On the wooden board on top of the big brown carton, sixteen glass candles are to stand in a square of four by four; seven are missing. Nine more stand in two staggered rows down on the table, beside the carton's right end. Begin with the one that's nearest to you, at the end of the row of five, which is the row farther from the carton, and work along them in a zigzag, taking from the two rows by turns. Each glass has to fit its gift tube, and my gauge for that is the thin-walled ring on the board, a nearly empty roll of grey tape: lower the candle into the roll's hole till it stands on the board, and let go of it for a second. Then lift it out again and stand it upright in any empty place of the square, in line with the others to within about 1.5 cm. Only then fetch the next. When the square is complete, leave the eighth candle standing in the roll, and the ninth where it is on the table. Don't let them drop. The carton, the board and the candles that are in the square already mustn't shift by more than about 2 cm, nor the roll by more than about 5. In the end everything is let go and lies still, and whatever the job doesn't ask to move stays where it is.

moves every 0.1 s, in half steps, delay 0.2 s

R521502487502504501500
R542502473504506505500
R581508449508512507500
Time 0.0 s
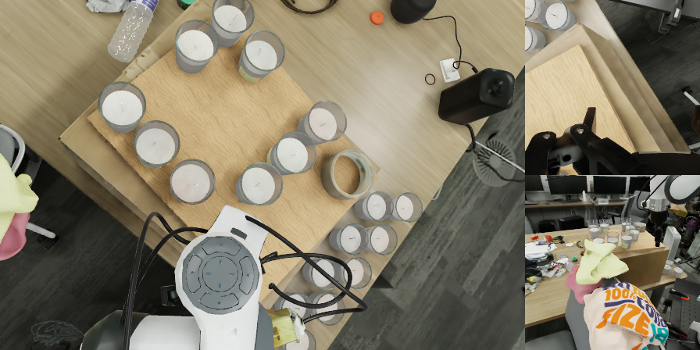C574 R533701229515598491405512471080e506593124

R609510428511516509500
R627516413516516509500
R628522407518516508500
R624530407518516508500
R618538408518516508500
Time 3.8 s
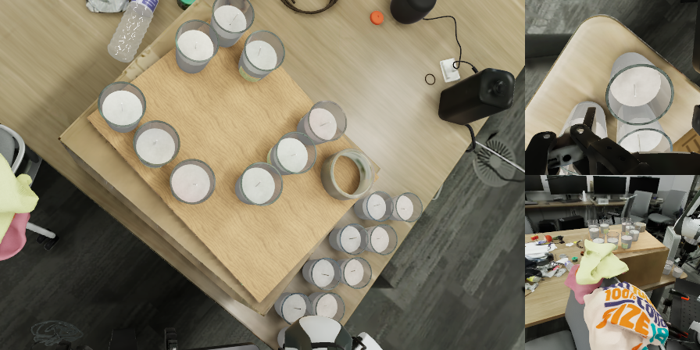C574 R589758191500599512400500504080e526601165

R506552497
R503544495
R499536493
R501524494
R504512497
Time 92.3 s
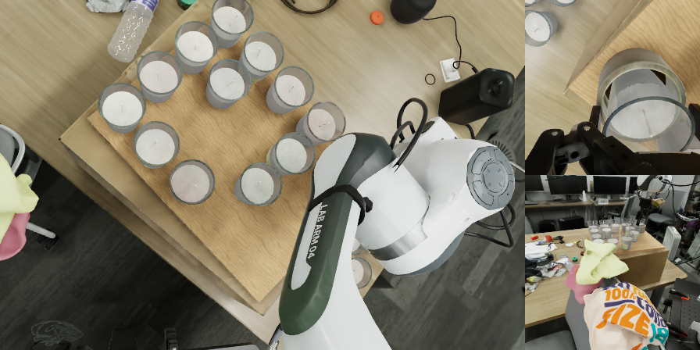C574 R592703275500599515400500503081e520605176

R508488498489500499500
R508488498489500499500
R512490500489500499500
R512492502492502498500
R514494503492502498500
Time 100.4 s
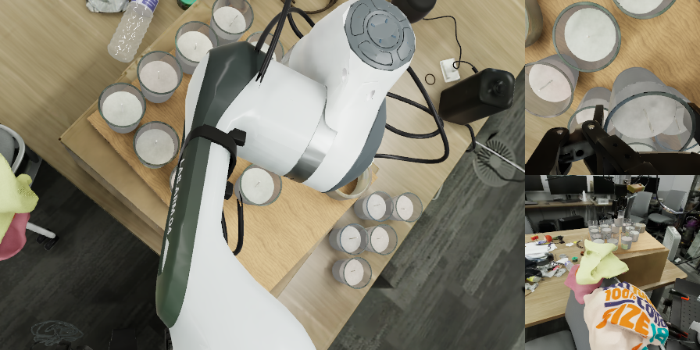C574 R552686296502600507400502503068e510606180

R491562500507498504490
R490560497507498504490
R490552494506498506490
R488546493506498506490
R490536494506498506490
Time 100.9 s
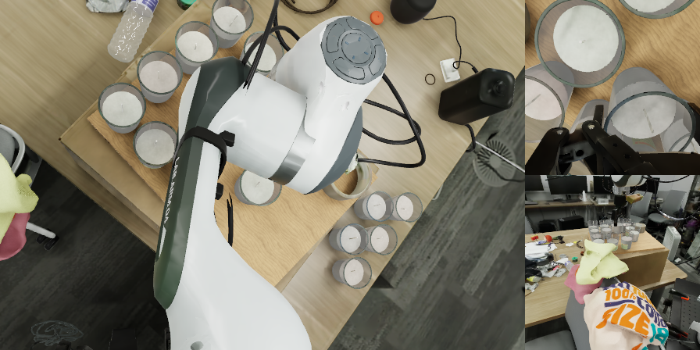C574 R552697296503600507400502504068e509607182

R491528495507496504490
R492518498507496504490
R492512498507498504490
R491508500507498504490
R491506500507498504490
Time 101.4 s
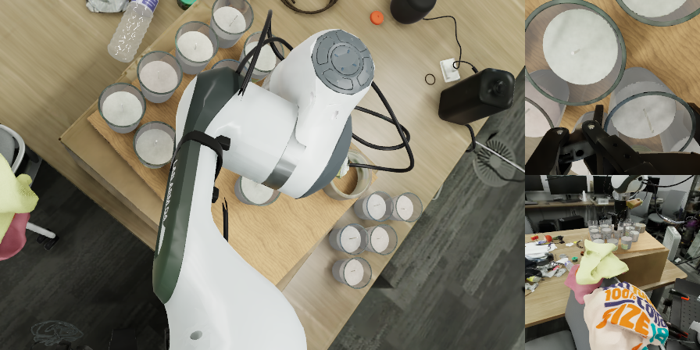C574 R552702295502600507400502503068e509607182

R491506500507498504490
R491506500507498504490
R490504497504498505490
R491504495
R491504492
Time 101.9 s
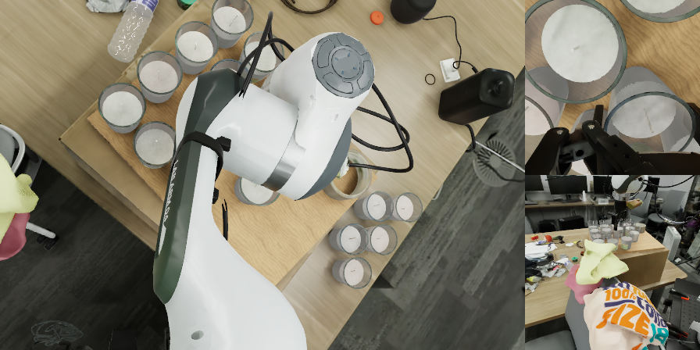C574 R552702296502600509400501503068e509607182

R490504494
R491504495
R493504496
R495504497
R497504496
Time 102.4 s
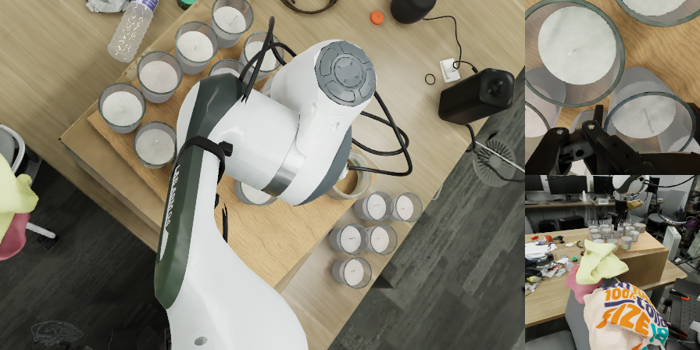C574 R551702296501599510400500503068e509607181

R497504496
R497504496
R497504496
R497504496
R497504496
R497504496
R497504496
R497504496
R497504496500500500514
R497504496500500500513
R497504496500500500513
R503498499500500500508
R512486507
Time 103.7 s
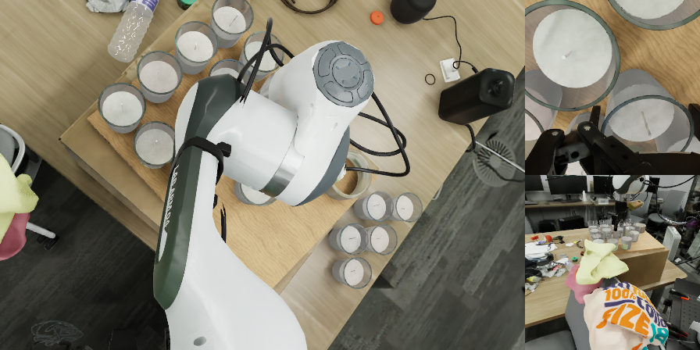C574 R549704294499600509400499502081e509606181

R515482511
R515482511
R513486510
R511492509
R509498505
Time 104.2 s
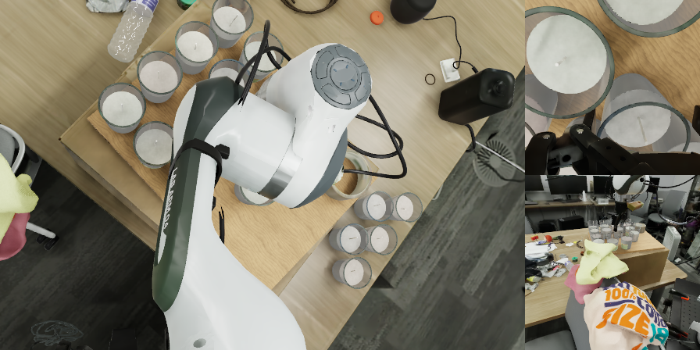C574 R550702295499600510400499502081e509606180

R505502503
R502484501
R500466500
R499436497
R498414495
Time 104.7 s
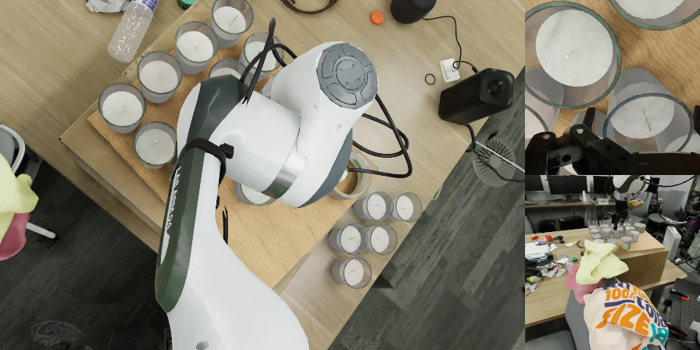C574 R551699296500599511400499503081e510605179

R529410466
R560416438
R593448408
R610476390
R614504378
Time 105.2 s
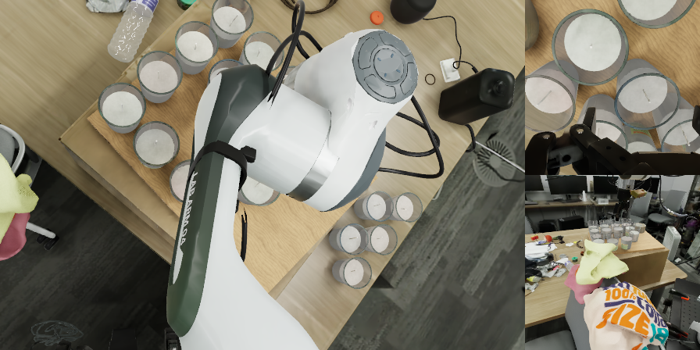C574 R557685292499599512400499503081e511603175

R609524375
R603536379
R600542384
R598550387
R597556389
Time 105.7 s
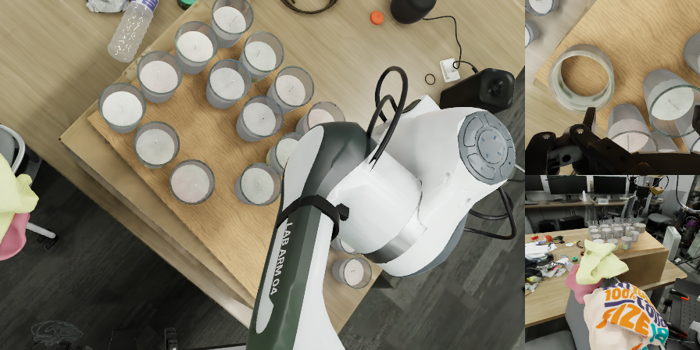C574 R581687271498600510400498504081e516600167

R595564393
R592570398
R588582405
R586590413
R585604422
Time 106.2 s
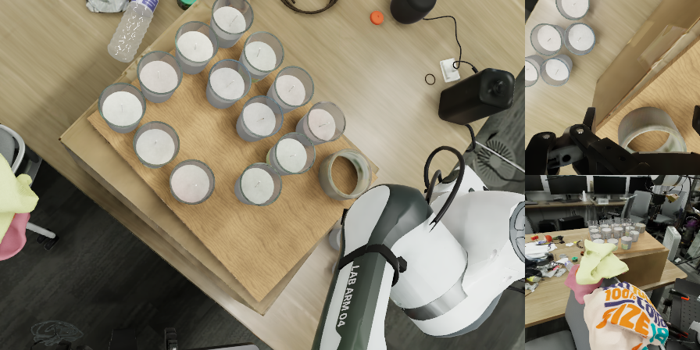C574 R601698250500600509400499503081e521600164

R584616428
R578630438
R574640445
R564648456
R555656464
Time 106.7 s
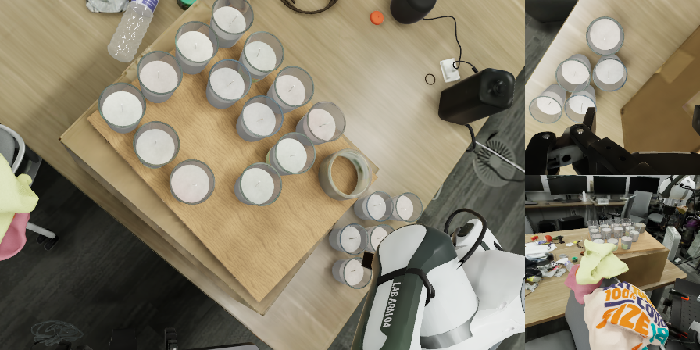C574 R617718235499599510400498503081e528604169

R538656478
R525654484
R511634492
R504616497
R497584498
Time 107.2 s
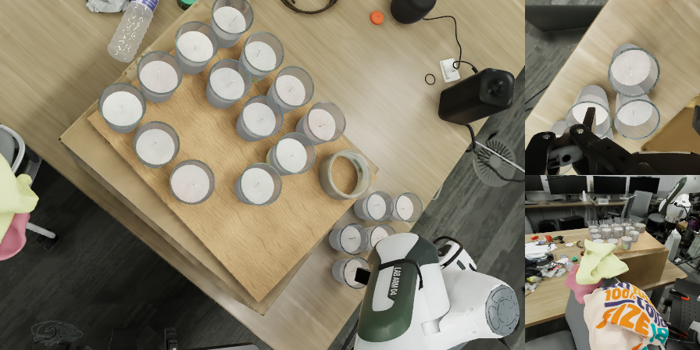C574 R624745228499600509400499503081e536614179

R492562498
R494534499
R496516500
R497506501
R497504501
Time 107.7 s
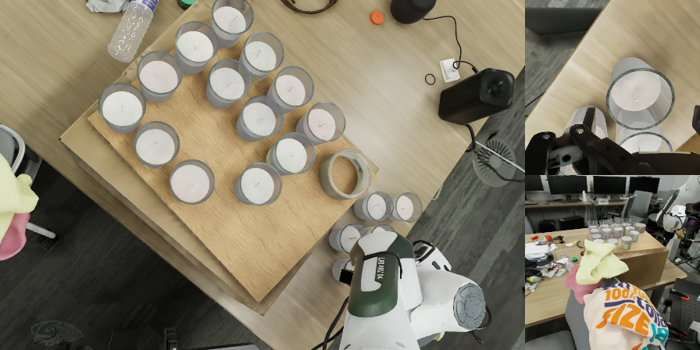C574 R623757227499600509400499503081e540619184

R497504501
R496504500
R494502499
R496500500
R496498500
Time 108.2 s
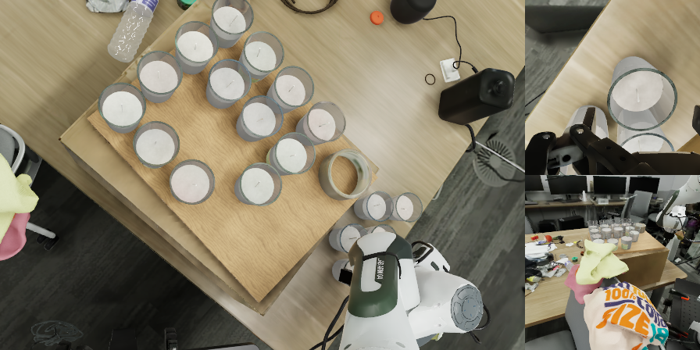C574 R623758227500600510400500502081e540620184

R497496501
R498496499
R498496499
R498496499
hold
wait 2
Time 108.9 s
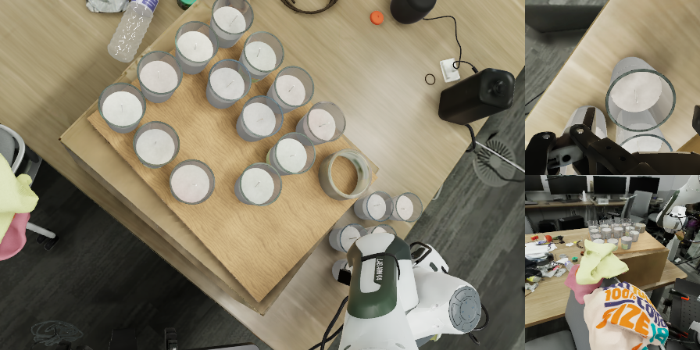C574 R623757227500599510400500502081e540619183

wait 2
R504512500
R510524503
R510538503
R511548501
R512556500
R512558502
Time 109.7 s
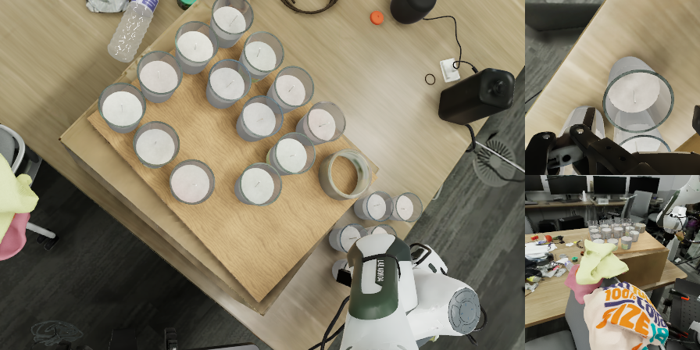C574 R622759227499599511400499502081e541620183

R511550501
R509542500
R511530501
R512522502
R513516505
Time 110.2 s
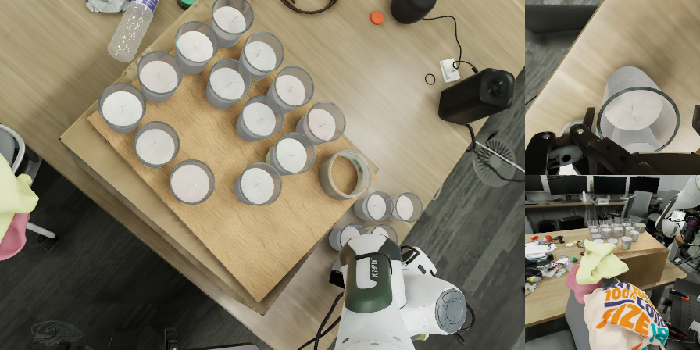C574 R621766226499599511400499502081e543623185

R513514505
R513514505
R513514505
R511512504
R508508502
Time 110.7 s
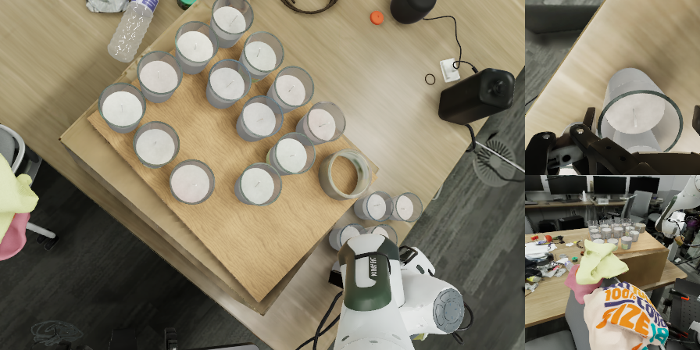C574 R621767226499599510400499502081e543624186

R505504503
R502500501
hold
R498496499
R497496498
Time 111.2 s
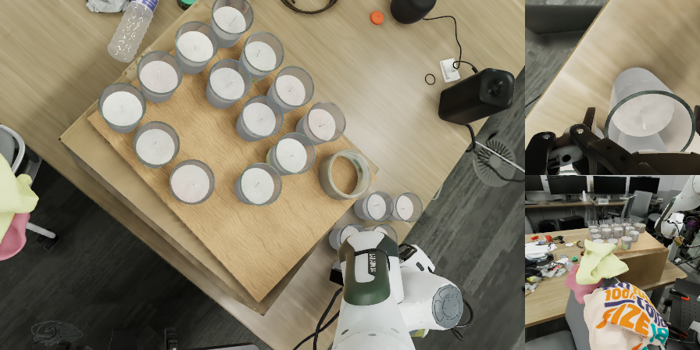C574 R623769227500599510400500502081e544625187

R497496498
R497496498
R497496498
R497496498
R497496498
R497496498500502500460
R497496498500502500460
R497496498500502500460
R497496498500500500460
R497496496500500500460
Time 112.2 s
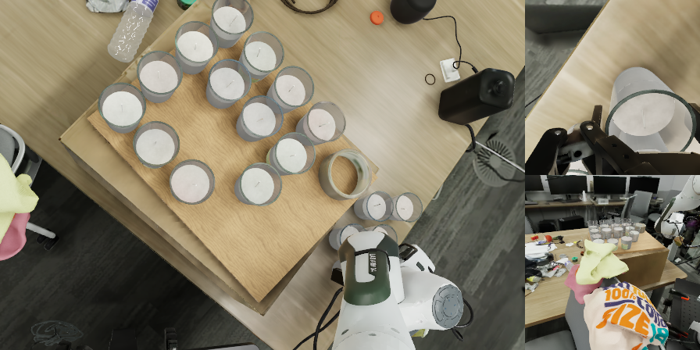C574 R623769227500599510400500502068e544625187

R497496496500500500460
R497496498500500500460
R498496499
hold
hold
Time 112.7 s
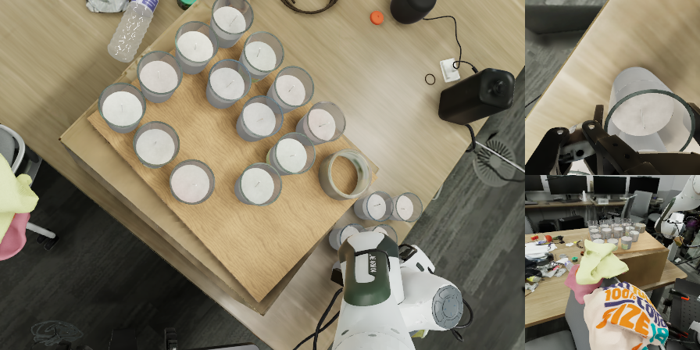C574 R622769226500599510400499503068e544625186

R502496501
R495478488
R489458475
R489430466
R488408464
R489378471
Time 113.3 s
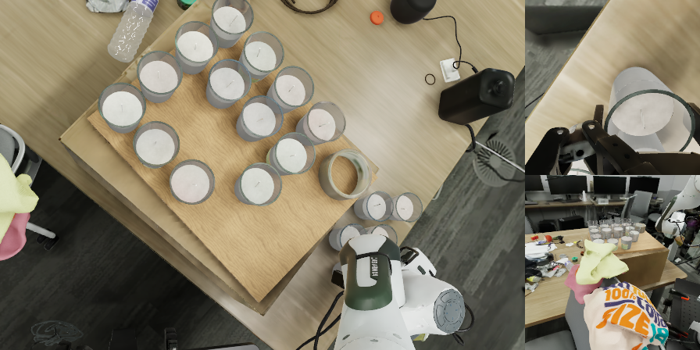C574 R622763224501599511400500504068e541620183

R484356480
R484342491
R484336500
R481338510
R481342514
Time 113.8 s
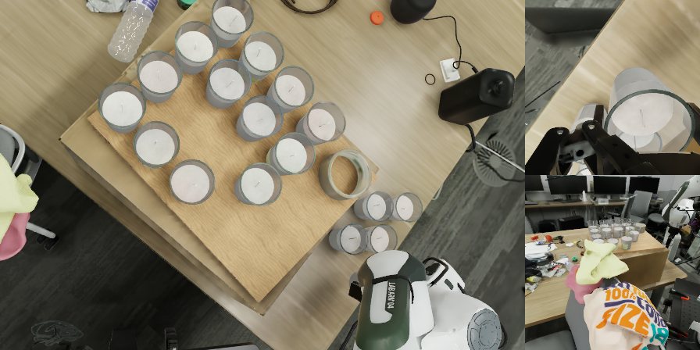C574 R623740222501599512400501502068e535609174

R478348527
R479350537
R478354552494502499490
R476358562494502499490
R470368575494504499490
